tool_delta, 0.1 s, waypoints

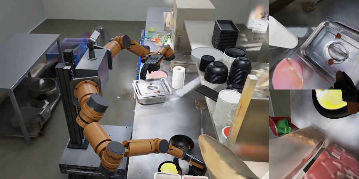R 303 1254 897, -44 83 -33, -86 -29 41, 33, tips -96 -77 145, -92 -109 148, -68 -127 146, -37 -90 43, -19 -109 34. L 140 1087 1829, 7 100 1, 3 1 -100, 151, tips -94 47 167, -184 208 115, -159 232 112, -37 90 43, -19 109 34. Base. Camera 1324, 0 56 83, 100 0 0

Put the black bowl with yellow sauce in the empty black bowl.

R496500501499499500499t500500500i500500500m500500500r500500500l500500500 L501500499500500500500t500499500i501499501m500500500l500500500 B500500500
